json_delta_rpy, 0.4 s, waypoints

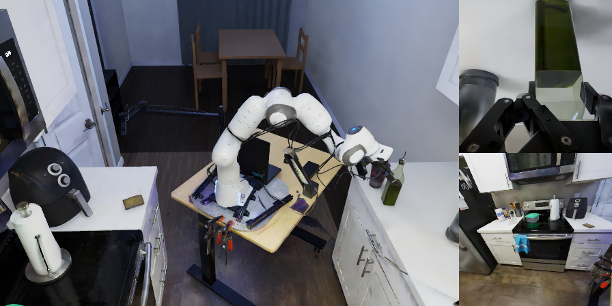R -389 686 149, -33 57 -75, -87 -50 0, 59. Camera 1107 802 1160, -67 -48 -56, -58 81 0

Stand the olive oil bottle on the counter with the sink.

{"arm": {"position": {"x": 4.3, "y": -1.5, "z": -4.1}, "rotation": {"roll": 0.5, "pitch": -0.2, "yaw": -0.5}, "grip": 1.00}}
